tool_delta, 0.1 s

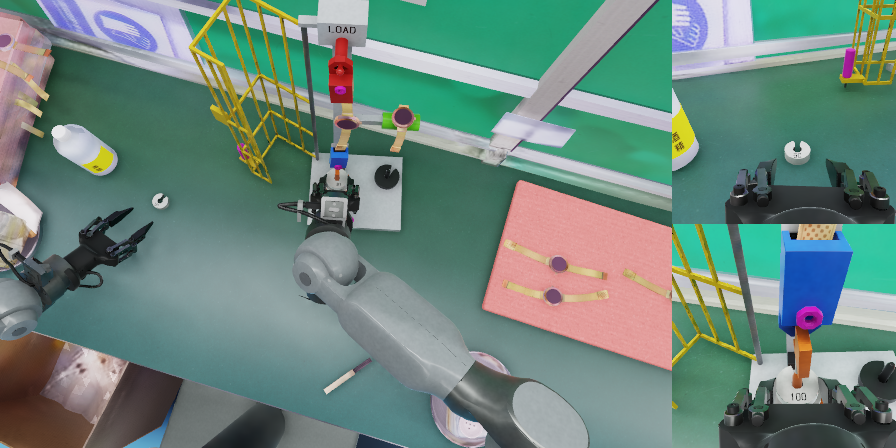R 2 923 322, 4 71 70, 100 0 -6, 45. L -412 953 245, 49 50 72, 83 0 -56, 55. Camera 997, 0 97 24, 100 0 0

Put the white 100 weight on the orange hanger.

R498499501500500500460 L501500502500500500499
